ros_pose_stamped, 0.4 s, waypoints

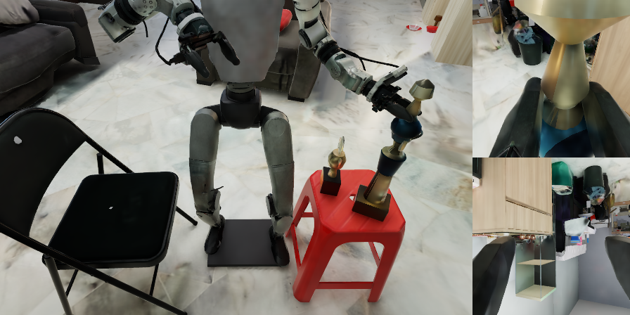R 236 -46 530, 65 56 -51, -65 76 1, 68. L 191 425 372, 74 65 -18, 66 -75 0, 29. Camera 803 -11 798, -73 -1 -68, 0 100 -1
right_pose: {position: {x: 0.2356, y: -0.0456, z: 0.5298}, orientation: {x: -0.301, y: 0.815, z: 0.175, w: 0.463}}
right_gripper: {position: 0.0675}
left_pose: {position: {x: 0.1915, y: 0.4252, z: 0.3718}, orientation: {x: -0.718, y: -0.271, z: -0.599, w: 0.227}}
left_gripper: {position: 0.0288}

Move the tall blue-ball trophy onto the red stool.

right_pose: {position: {x: 0.2356, y: -0.0456, z: 0.5299}, orientation: {x: -0.301, y: 0.815, z: 0.175, w: 0.464}}
right_gripper: {position: 0.0682}
left_pose: {position: {x: 0.1939, y: 0.4214, z: 0.3662}, orientation: {x: -0.716, y: -0.271, z: -0.605, w: 0.218}}
left_gripper: {position: 0.0523}
